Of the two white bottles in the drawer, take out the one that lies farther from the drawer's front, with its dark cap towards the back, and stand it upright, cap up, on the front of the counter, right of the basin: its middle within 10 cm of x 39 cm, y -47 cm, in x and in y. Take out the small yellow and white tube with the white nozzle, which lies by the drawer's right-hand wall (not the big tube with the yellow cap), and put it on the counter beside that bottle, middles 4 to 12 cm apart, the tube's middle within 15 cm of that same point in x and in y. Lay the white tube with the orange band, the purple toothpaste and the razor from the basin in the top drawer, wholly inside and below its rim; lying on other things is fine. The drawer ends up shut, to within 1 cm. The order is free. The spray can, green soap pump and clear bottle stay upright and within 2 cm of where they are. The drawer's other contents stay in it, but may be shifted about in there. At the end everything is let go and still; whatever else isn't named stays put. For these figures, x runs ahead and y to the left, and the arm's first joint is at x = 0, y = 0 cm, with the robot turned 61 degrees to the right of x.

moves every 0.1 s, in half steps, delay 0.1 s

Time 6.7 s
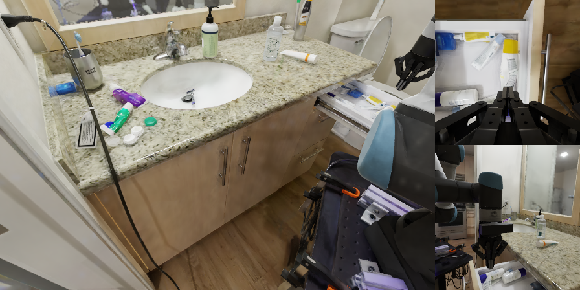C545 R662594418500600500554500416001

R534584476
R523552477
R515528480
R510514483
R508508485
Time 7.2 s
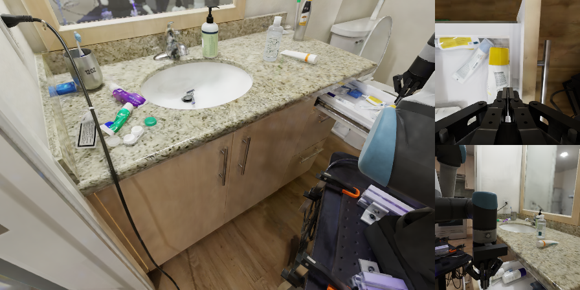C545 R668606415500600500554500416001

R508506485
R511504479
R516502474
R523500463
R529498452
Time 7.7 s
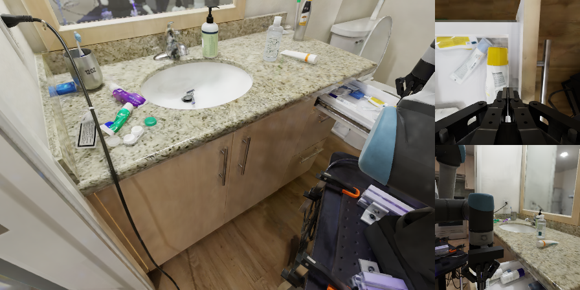C545 R670607413500600500555500416001

R529498453
R528496455
R521496469
R513496480
R508496489
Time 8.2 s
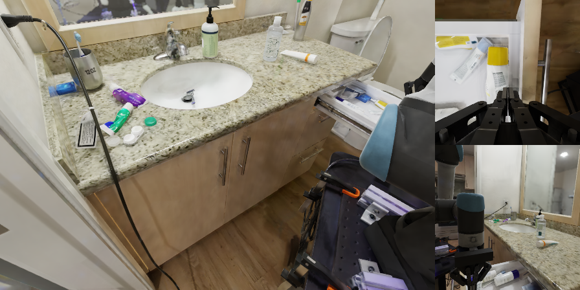C545 R673608407500600500555500416001

R503494494
R502494498
R500496500
hold
hold
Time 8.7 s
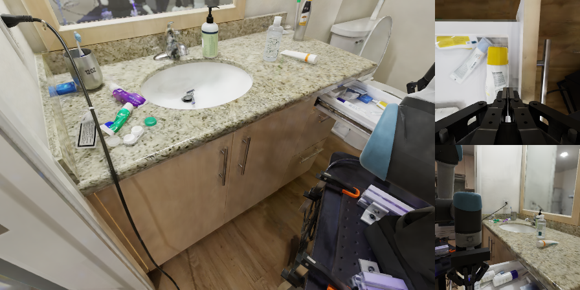C545 R674607405500600500555500416001

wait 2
R498500528
R498500556502500498499
R497498609503500494499
R497498653505500493499
R492508677505500493499
R486518686505500493499
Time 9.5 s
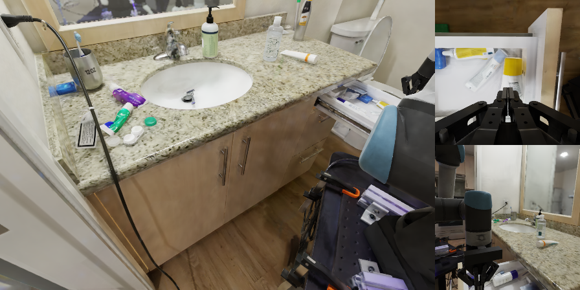C545 R674606416502600502555500416001

R485544651503502494499
R486568615
R490574573
R494576542
R497566522
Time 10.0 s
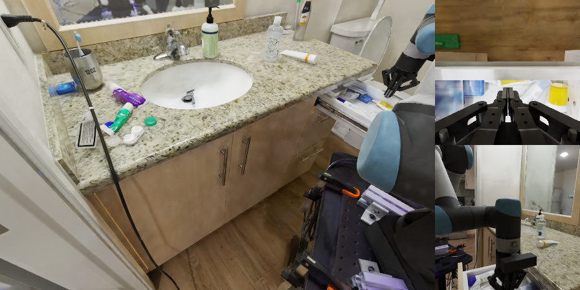C545 R673612437505600503554500416001

R499558510
R499544506
R500530502
R487520494
R476514485
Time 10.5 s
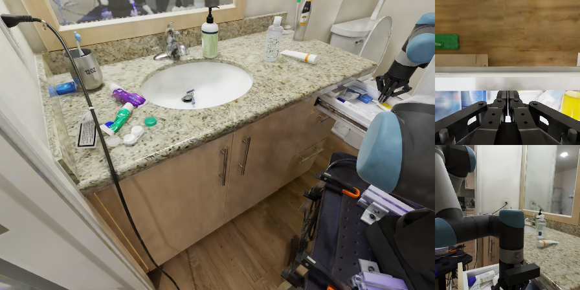C545 R673618439506600503554500416001

R461512476
R452510469
R448508467
R444508464
R457486472
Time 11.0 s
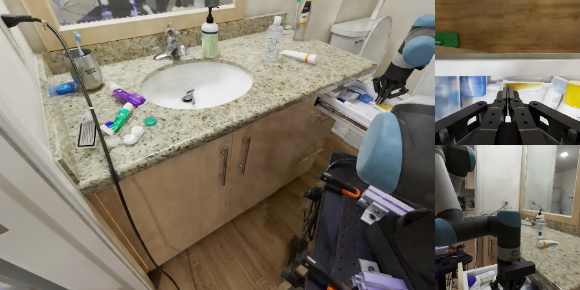C545 R668619436506600504554500416001

R471464480
R484460488500522502533
R493462495502546502533
R498472500503574505533
R500482502505594505533
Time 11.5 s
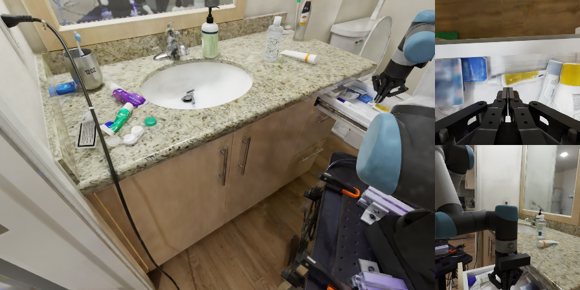C545 R664615434506600503547500412008

R502488502507608505519
R503490505507614505500
R505490505507618505500
R507490507507620505500
R509490507507622505500
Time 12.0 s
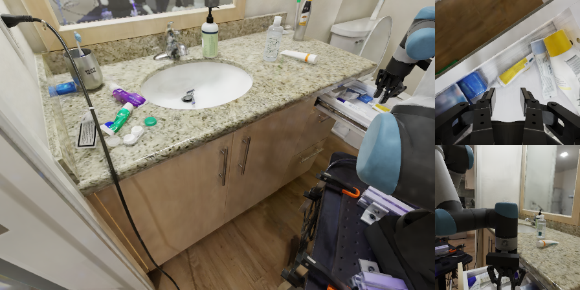C545 R664613434505600504495504400034

R509490507508622503500
R509490507508620503500
R509492507508618503500
R507492507506600503500
R507494505506582503500
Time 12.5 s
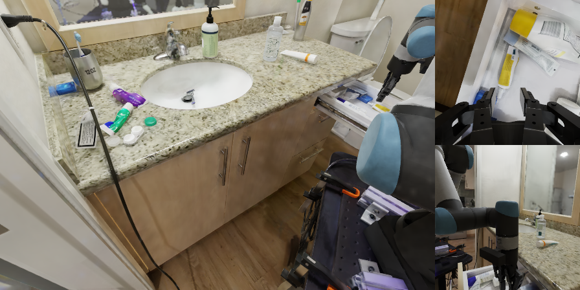C545 R665612435506600504437507422034

R505494505504556503500
R504496503502534502500
R504496503500520502500
R504498503500510500500
hold
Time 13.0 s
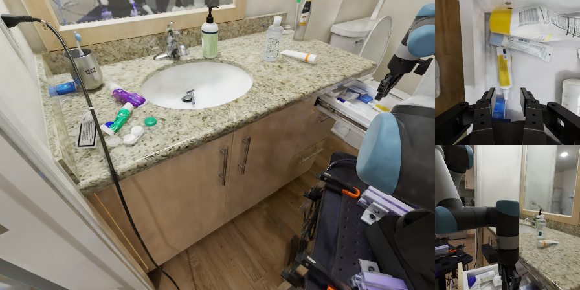C545 R665611435506600504418507443034

hold
hold
hold
hold
hold
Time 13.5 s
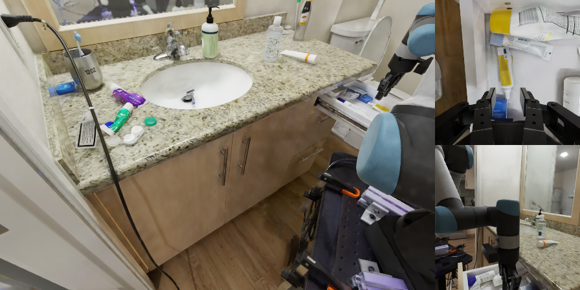C545 R666611436506600504417507445034

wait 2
R501512496505496495500
R501520492510494487500
R503532490515490478500
R504540488520486471500
R505550491517488476500
R505558495513492482500
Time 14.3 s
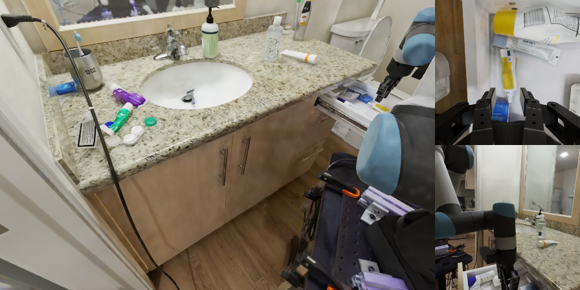C545 R667614435514599510420517443034

R505554497507496491500
R504550501503498494500
R500536500
R500526500
R498516498500498500466
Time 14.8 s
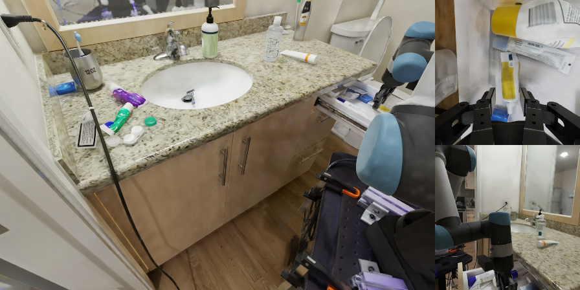C545 R668620435520597515423525442034

R498510500500498500466
R498508500500500500466
R496506499
R496506497500500502479
R496504497500500502479
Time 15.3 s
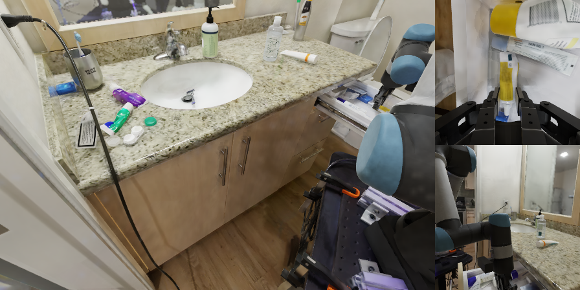C545 R668622435520597515423525441021

R496500497500500502479
R494496497
R489474494
R483452494
R471414490
R459380486
R458376486
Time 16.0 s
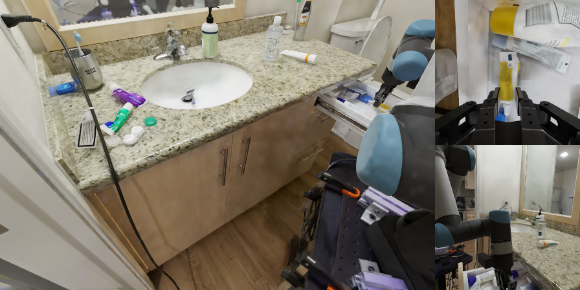C545 R666617435519597515423524441021

R459384486
R469414490
R479442493
R488466496
R492480497
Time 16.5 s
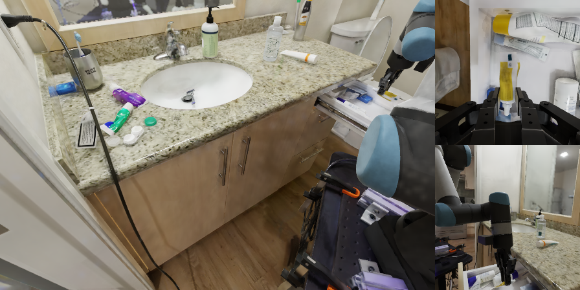C545 R661603433519597515423524441021

R496488497
R498492498
R498494500
hold
hold
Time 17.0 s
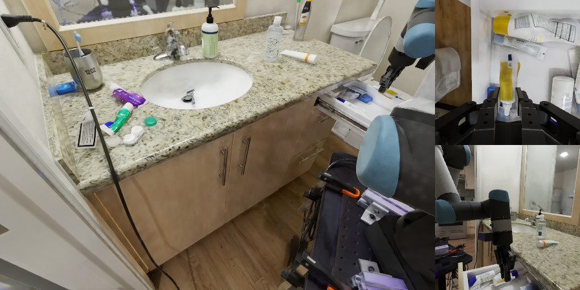C545 R661601433519597515423524441021

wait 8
R486482496
R471462494
R439420486
R410384479
R374368476
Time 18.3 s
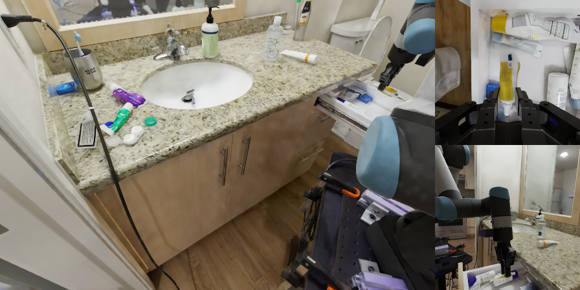C545 R657597432519597515423524441021

R348364475
R321390477500502500490
R303416481500504500490
R290446485500506500490
R282468488500506500490
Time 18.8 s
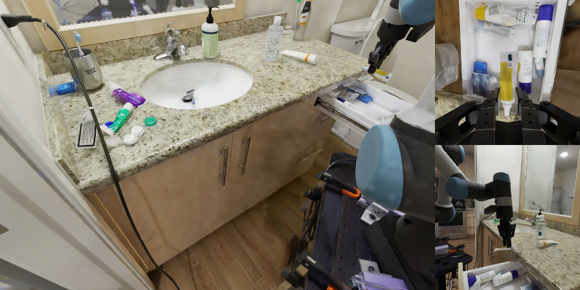C545 R635580430519597515422524442021

R277482491500508500490
R275490493500508500490
R273494493500508500490
R273496495500508500490
R279506496500506500490
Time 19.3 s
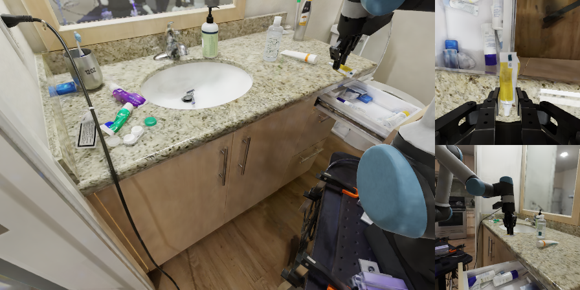C545 R601577429520597514420524445021

R286516497500506500490
R309538498
R331556499
R365566499
R393570499
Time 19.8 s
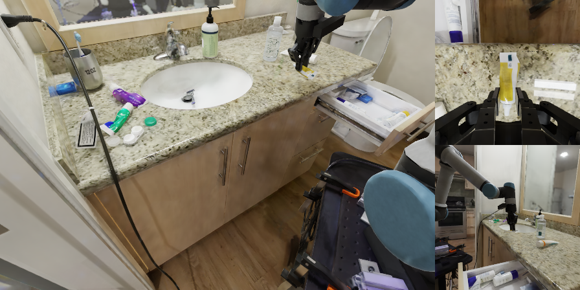C545 R571581429520597514419524447021

R429562500
R458554500
R478538501
R488524500
R494514499500500500514
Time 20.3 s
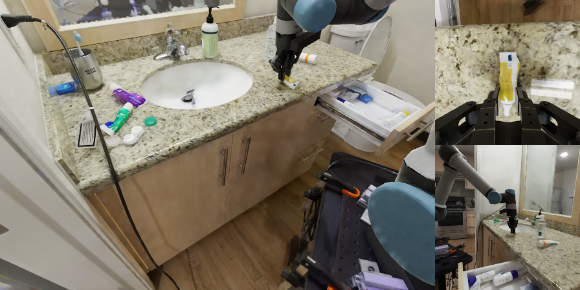C545 R560589429520597514419524447021

R498508498498500500513
R498506498498500500513
R498506498498500500513
R498504498498500500509
hold
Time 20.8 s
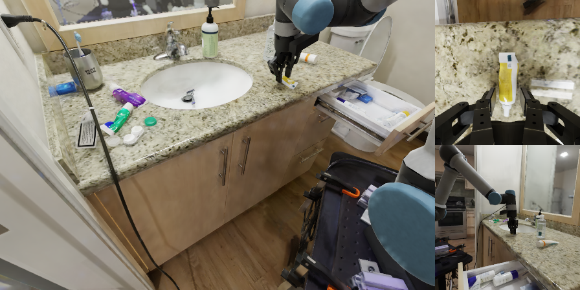C545 R560590429520597513419524447034

hold
hold
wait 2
R500474500
R500450500
R461424507503508508500
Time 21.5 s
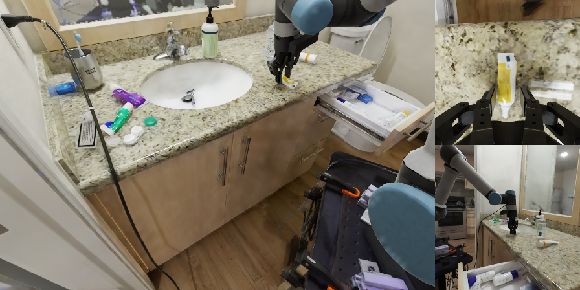C545 R560590429520597512419524447034

R421402515508514515500
R369422524511522526500
R332446531513528534500
R306472534515532540500
R289492535514534544500
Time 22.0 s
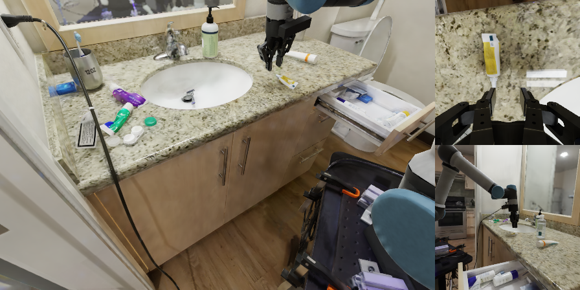C545 R547580432513598515413518455034

R281506536514536546500
R279512538516538547500
R280528540515538549500
R284542543515538549500
R298572545511530538500
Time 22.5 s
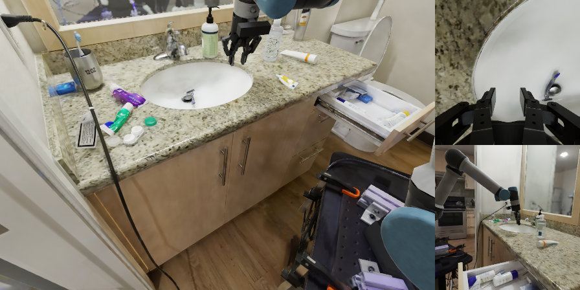C545 R515581438493597522404499473034

R310598546509520525500
R334624548504512515500
R352642546503506506500
R385632541
R411614532
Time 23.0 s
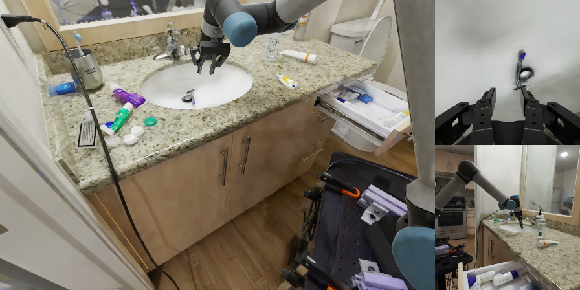C545 R487596445483595527402487483034

R442580522
R466550513
R483526508
R491512505
R495506503
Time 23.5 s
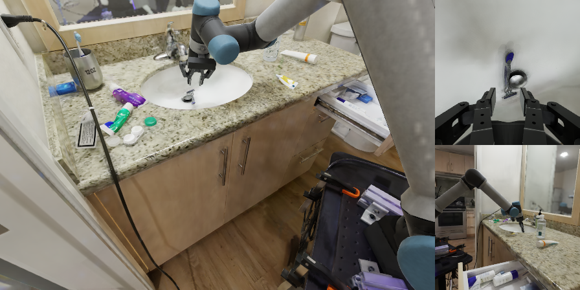C545 R479607448483595527402487483034

hold
hold
hold
hold
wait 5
R496526501499504496490
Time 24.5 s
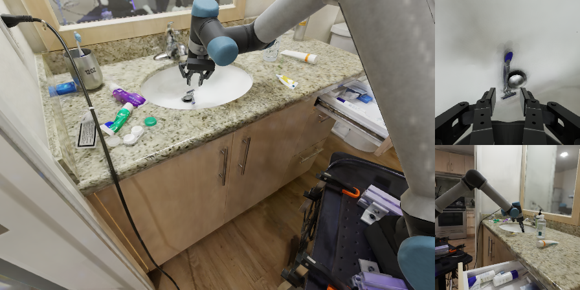C545 R478608448483595528402487483034

R492552503499510490490
R487580508500512488490
R484598514500512486490
R486600516499508490500
R487596520501506492500
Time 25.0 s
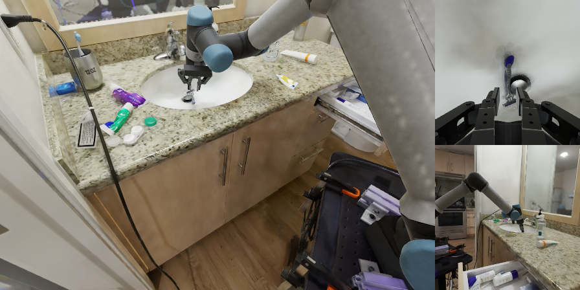C545 R477616449488595528401491487024

R490580517
R492564515
R494542511
R495528507
R495516503500500500476
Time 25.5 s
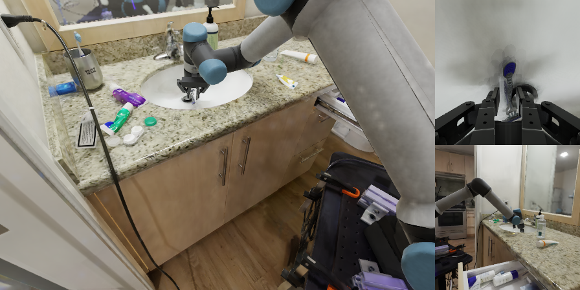C545 R476626451491595529401494489024

R498512502500500500476
R498508502500500500476
R498508500
R498506500498500500489
R498506498498500500488
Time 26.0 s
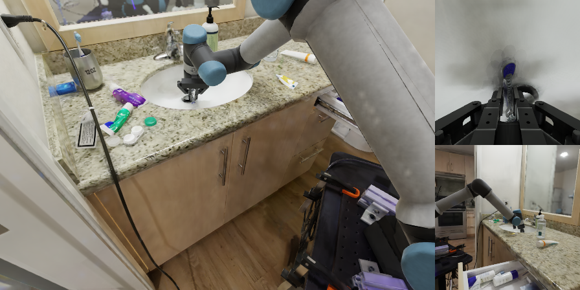C545 R475627452491595529401494489012

R501500496498500500488
R501496494
R506474487
R509452477
R523414451
R538382427
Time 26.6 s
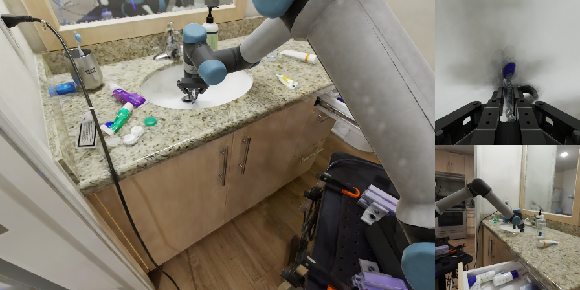C545 R476626451492596528401494489012

R541378423
R541384425
R530414444
R519440462
R511462479
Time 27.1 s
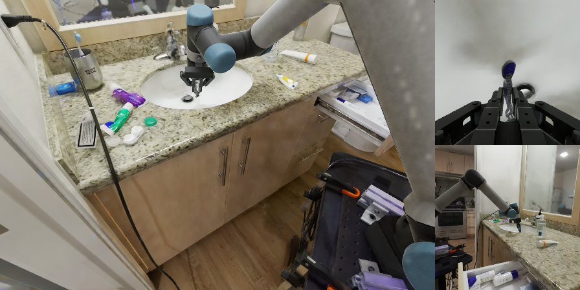C545 R481612441492596528401494489012

R506476489
R503482494
R500486498
R500492500
R500496502
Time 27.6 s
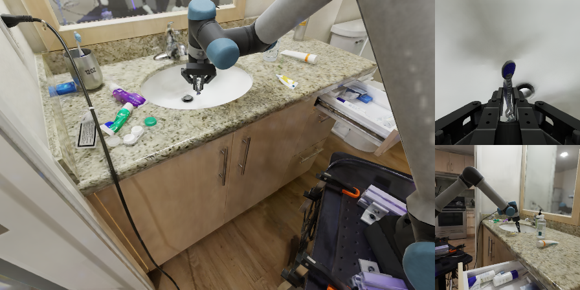C545 R482608439491596528401494489012

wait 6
R500504500
R500506500
R500506498
R500504498
hold
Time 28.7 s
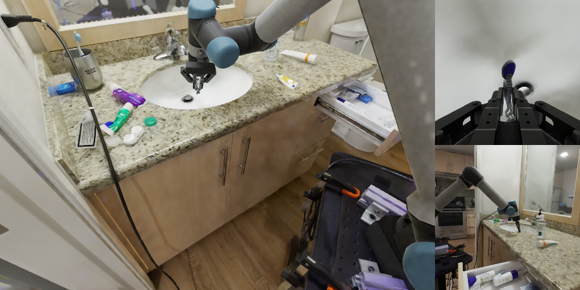C545 R482607439491596528401494489012

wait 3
R516482486
R530464472
R562428446
R587394423
R608368406
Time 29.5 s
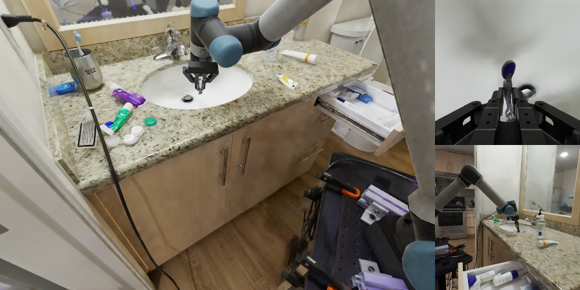C545 R485605436492596528401494489012

R622352394
R638352394
R653358398
R675380417500492500490
R693402436501486496490
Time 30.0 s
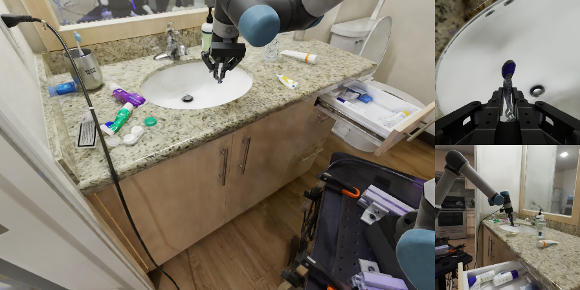C545 R504585421492596528401494489012

R709432460499480494490
R721456482499476494490
R727476497499474492490
R729486508499474492490
R731492512499474492490
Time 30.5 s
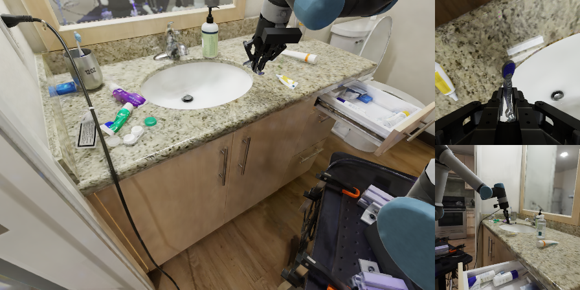C545 R535576416492596526402497480012

R732496514499474492490
R732498516499474492490
R732498516497474492490
R732498516497474492490
R732498516497474492490
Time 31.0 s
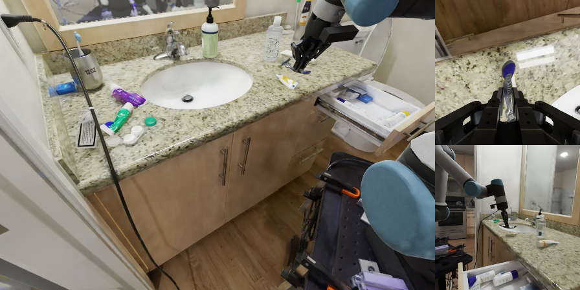C545 R570576419493597524406501467012

R732498516499474492490
R732498516499474492490
R732498516499474492490
R734498518499474492490
R734500518499474492490
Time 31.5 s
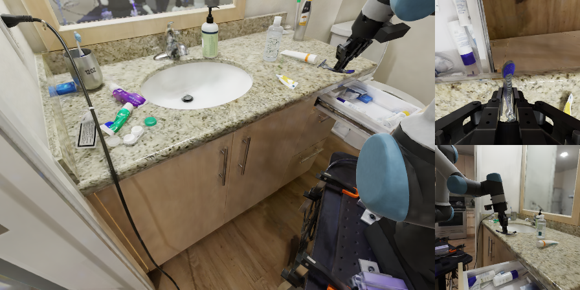C545 R605576422494597522411505454012

R734500518497474492490
R734500518497472490490
R734500518497472490490
R729516522497472490490
R723534523497472490490
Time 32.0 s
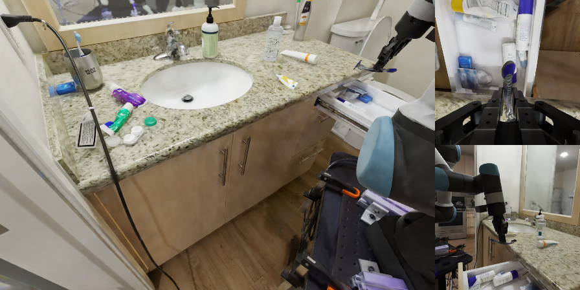C545 R639576425496598520419509442012

R687568522499478492490
R650600523499484496490
R602630522500490498490
R564650521
R535662521
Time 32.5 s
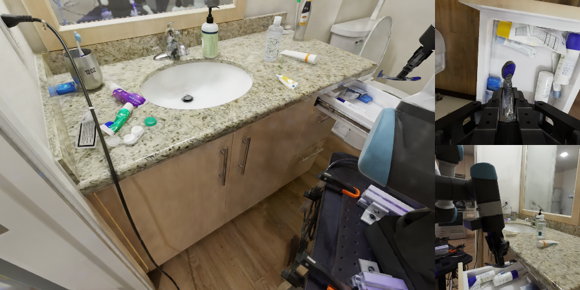C545 R665588428497598519426511434012

R517668521
R507652519
R502634516
R500606514
R498582512
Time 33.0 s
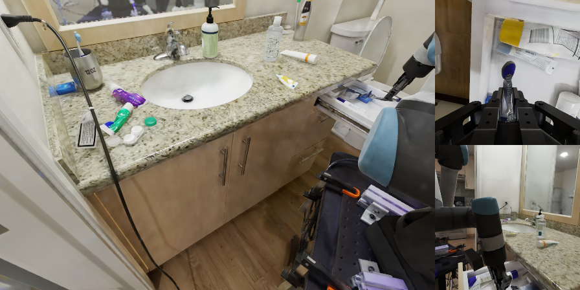C545 R669611431497598519426511433012

R499554510
R499532506
R499516504500500500514
R499508504500500500509
R499504504500500500509
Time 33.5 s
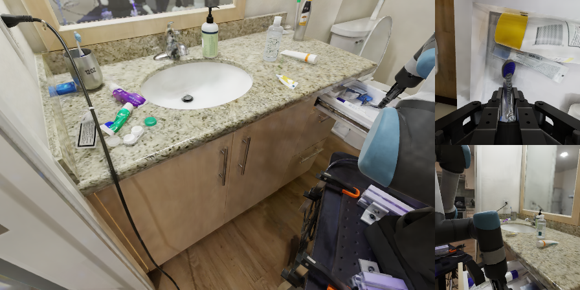C545 R669619432497598519426511433012

R499502504500500500509
R500500502
hold
hold
hold
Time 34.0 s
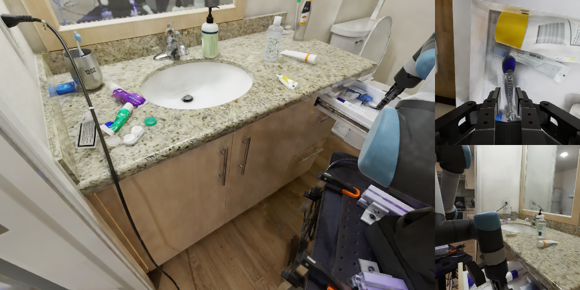C545 R669620432497598519426511433021

R498476500
R496456497
R470418496495502495533
R446386495487504492533
R402388494472508486533
R364400493460512482533
R341418496450514479519
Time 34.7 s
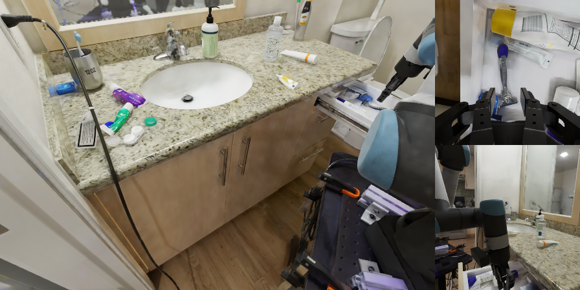C545 R663609432500599513426509434043

R329432496447514476500
R353446498455512478500
R377456497462510481500
R417468499476506487500
R450478499485504492500
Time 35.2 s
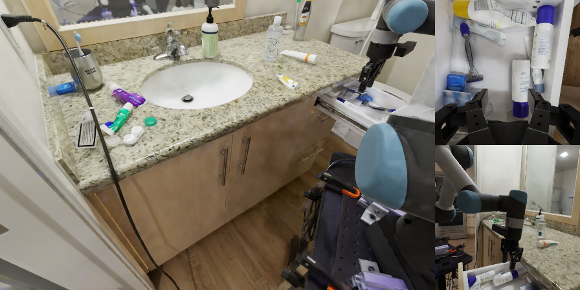C545 R640601432510599488422501438054

R474486498493502495500
R488492498
R494494499
R498496500
R498496500
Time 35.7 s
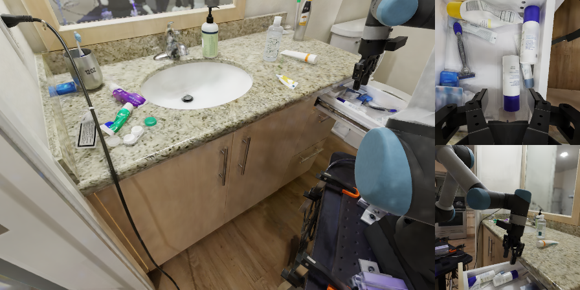C545 R635599432513598484421500439054

hold
hold
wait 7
R502528500497500508500
R504554501494498517500
R506580499493498519500
